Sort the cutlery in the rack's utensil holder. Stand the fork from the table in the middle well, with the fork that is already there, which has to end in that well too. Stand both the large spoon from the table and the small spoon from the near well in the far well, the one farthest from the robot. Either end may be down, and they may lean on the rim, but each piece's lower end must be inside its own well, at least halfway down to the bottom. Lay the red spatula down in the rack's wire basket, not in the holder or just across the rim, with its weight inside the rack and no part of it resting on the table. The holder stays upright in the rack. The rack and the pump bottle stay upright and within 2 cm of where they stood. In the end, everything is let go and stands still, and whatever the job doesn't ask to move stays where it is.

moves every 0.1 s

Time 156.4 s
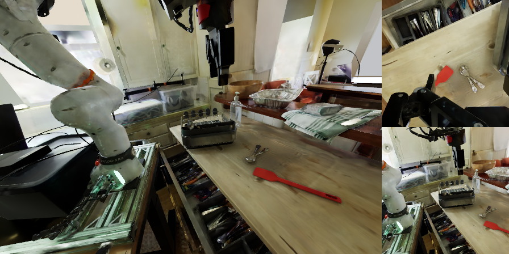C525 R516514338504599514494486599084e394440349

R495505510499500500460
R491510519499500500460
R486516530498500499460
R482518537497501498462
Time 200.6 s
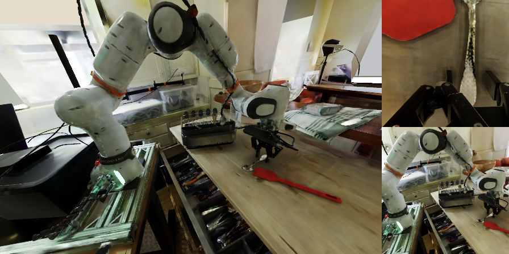C525 R577614372494600497448500586042e485478366

hold
hold
R499500500500501501460
R499500500500501501460
R499501500500501501461
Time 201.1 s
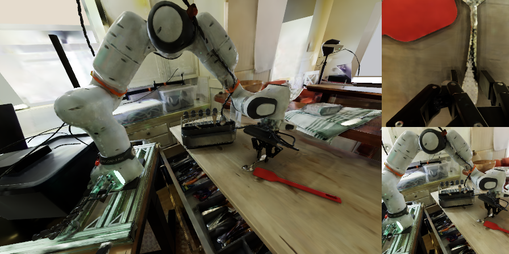C525 R577614371494600497448500586027e485478365

R499501502500500500469
R499501504500500500478
R499501505500500500482
R499501505500500500482
R499501504500500500482
R499501504
R499501504
R500501504
R500501504
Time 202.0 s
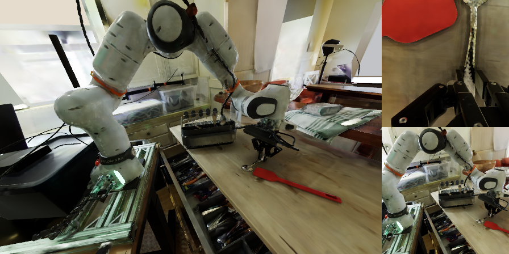C525 R576613371494600497448500586018e484478365

R506490507
R512479511
R522460515499502499490
R532441516498504497490
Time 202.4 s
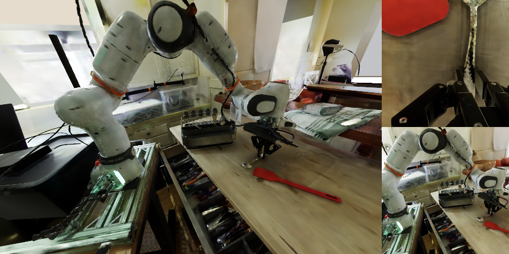C525 R578610375493600497448499585018e484477366

R534425510496509492490
R531418503495514487490
R522418495493518484490
R513421491492520483490
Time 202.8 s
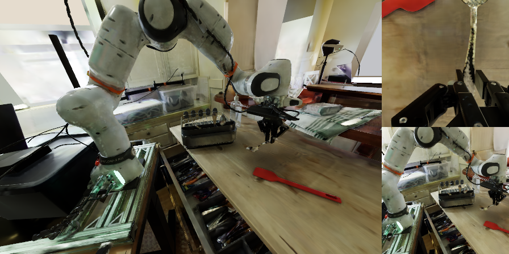C525 R586590378504600492459509591018e478470369

R507423490492520482490
R503424490493520480490
R499425490494521480490
R497425491494521480490
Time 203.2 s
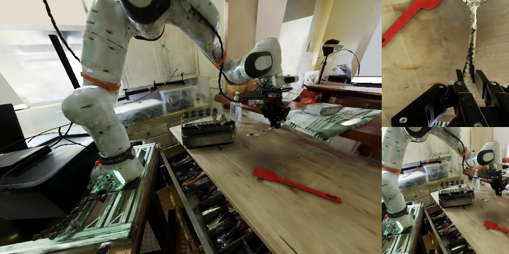C525 R588570376519596481480522595018e468459371

R494427492494521479490
R493428494494520479490
R490433496495520479490
R488436498496520479490
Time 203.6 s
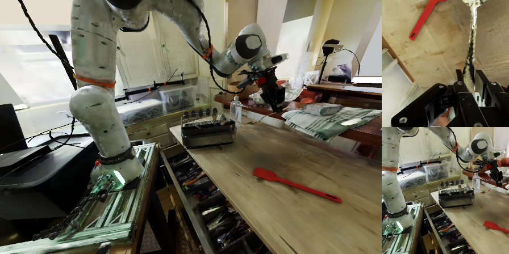C525 R586551375532589468505532595018e456451372

R486441499496520480490
R483444499495521480490
R481448501495521480490
R479451502495521480490
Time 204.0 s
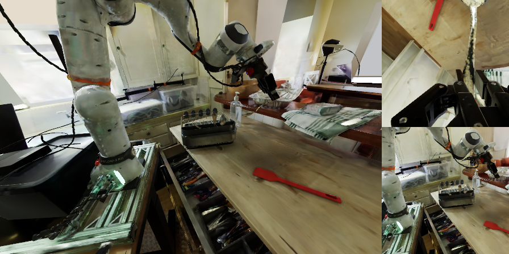C525 R581538376541579455530535589018e447446371

R477456505495521480490
R476459506495521480490
R476464508495520480490
R475467509495520480490
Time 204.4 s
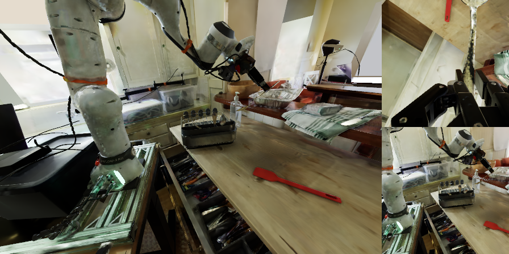C525 R573529380545567441553533578018e442443371

R474471511494520480490
R473473512494520479490
R472476514494520479490
R472479514494520479490
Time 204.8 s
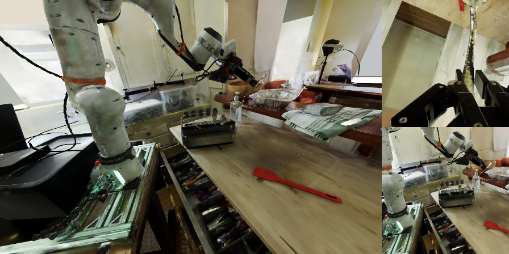C525 R563524384543554428573526563018e439443374

R473484515494520479490
R475488516494520480490
R476492518493520480490
R478494520493520479490
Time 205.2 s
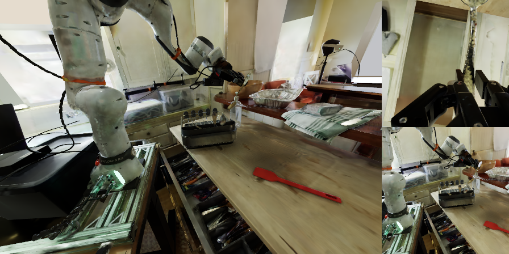C525 R552523388538541417587514547018e439445380

R483504519494518482490
R489513517496515487490
R493517513498512490490
R496515510499511493490
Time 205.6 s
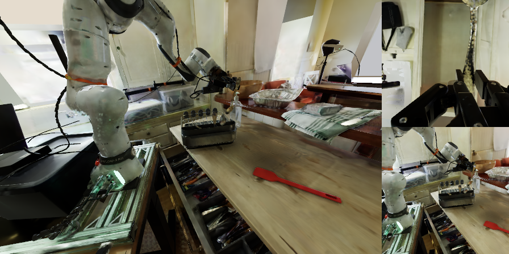C525 R547527392533531411593505536018e441449388

R499508508500509495490
R501505508501507497490
R502504508502505498490
R502504507502504498490
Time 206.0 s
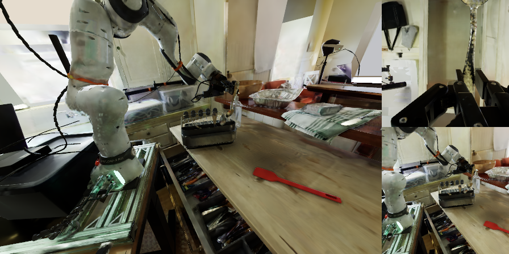C525 R546531392531529409594502533018e443451392

R502505506502504499490
R502506506502504499490
R502507507502503499490
R503506507503503499490
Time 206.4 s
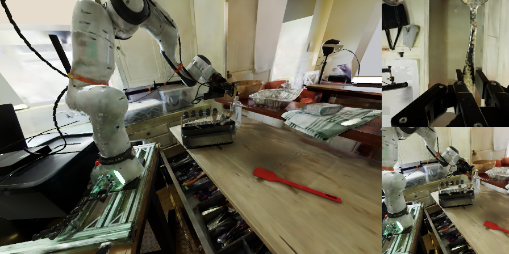C525 R546533392530528409595502532018e443452393

R503503507503503499490
R504501507503503500490
R504499507503503500490
R504499507503503500490
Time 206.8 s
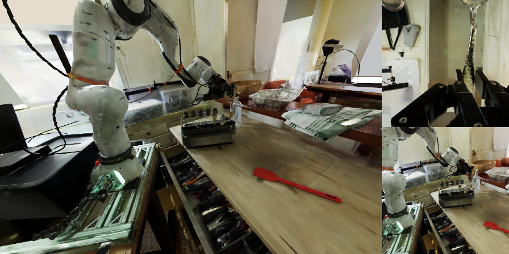C525 R545534392530528409595502531018e444453394

R504499507503503500490
R505498506503502500490
R504498503
R503499500
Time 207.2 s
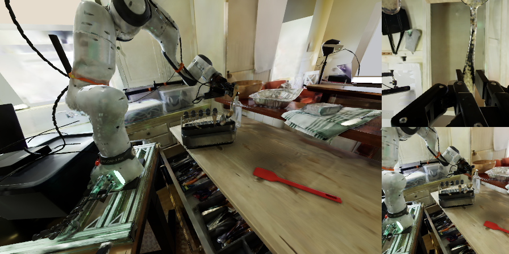C525 R546534394528530409595500530018e444453395

R501500498
R500500498
hold
hold
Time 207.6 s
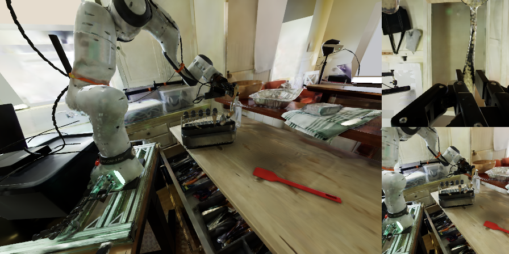C525 R547534394528530409596501529018e444454395

hold
hold
R500512500499499502490
R500524501498499504490
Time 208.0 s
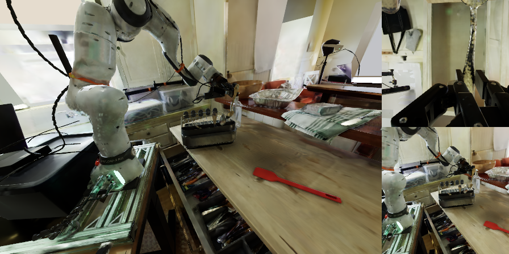C525 R547535394528530409596502530018e445454395

R500538503498499504490
R501547506499499503490
R501539506
R502536506
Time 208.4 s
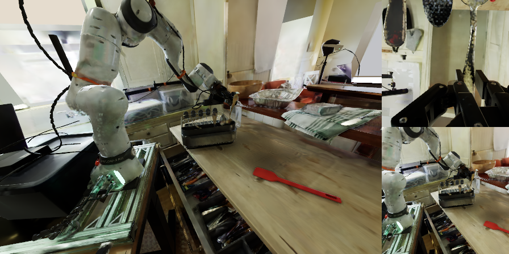C525 R546546394527529408595508530018e447458400

R502531505
R503528505
R502525504
R502518503
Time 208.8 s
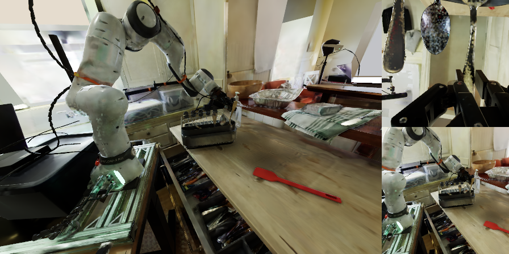C525 R546553395527529408595508530018e449462403

R502516503
R502518503503499498490
R502521503503499498490
R502524503503499498490
R502527503503499498490
R502529503503499498490
R502531503503499498490
R502531503503499499490
R502531504503499499490
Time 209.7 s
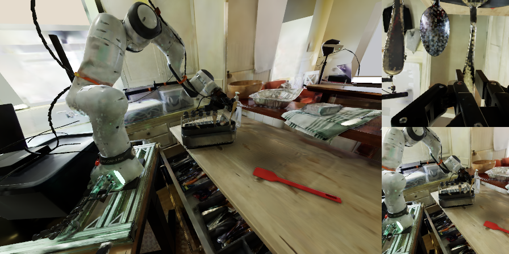C525 R546553395526528408595508529018e449463403

R501531504503499499515
R501531504503499499515
R501531504503499499515
R501522502502499498508
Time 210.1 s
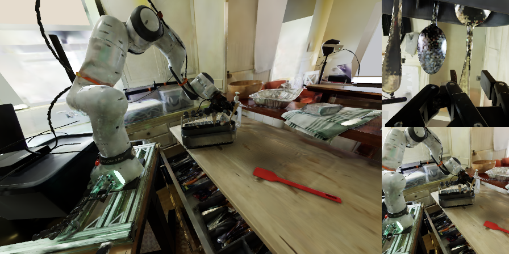C525 R546560396527529408595508530033e451464405

R501509501
R501498501
R501492501
R501491501
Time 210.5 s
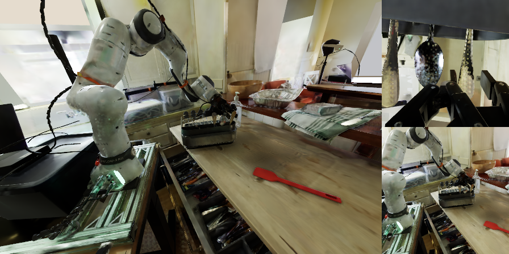C525 R547562396528530409595506531033e452466406

R499492499
R498494498
R497496498
R497498497
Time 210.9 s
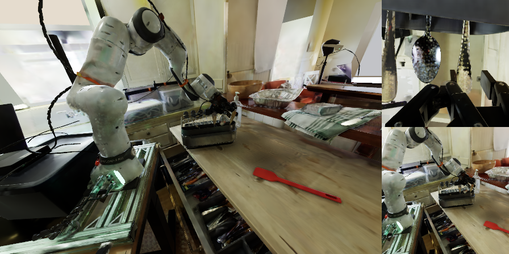C525 R547561396528531409595505530033e451465405

R497499497
R497500497
R498499498
hold
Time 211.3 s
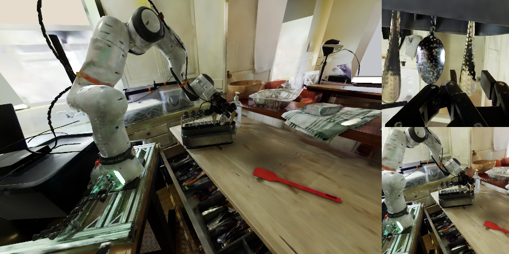C525 R546561396527531409595506530033e451465405

hold
R501498501
R502498501
hold
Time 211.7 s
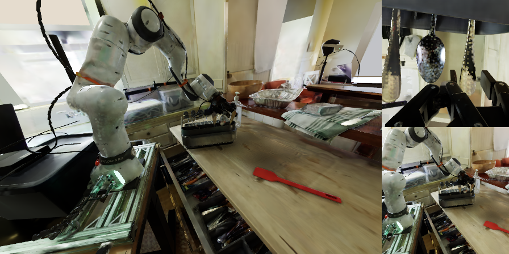C525 R546561396528530409595506531033e451465405

hold
hold
hold
R498488506
R497476512
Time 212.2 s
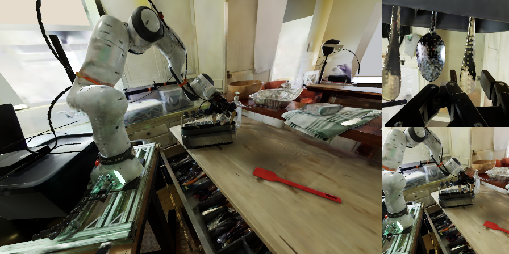C525 R546560396528530409595506531033e450464404

R496456520500500500519
R496441525501500500519
R506452509503499502516
R516469489505498503508
